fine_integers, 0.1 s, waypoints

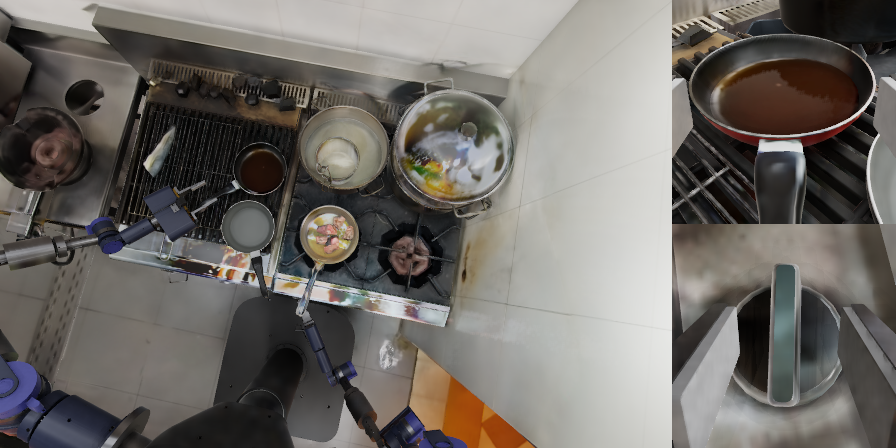R 258 -28 -137, 83 56 9, 0 -15 99, 34. L 564 311 141, 71 -67 -23, -69 -72 -5, 62. Camera 388 -138 1240, 14 3 -99, 19 -98 0
25771,-2840,-13741,9414,15219,17786,3421,56368,31096,14081,19999,-8527,16132,6171

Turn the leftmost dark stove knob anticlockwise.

26661,-2255,-13567,9422,15199,17796,2902,56366,31189,14051,19916,-8451,16188,6232
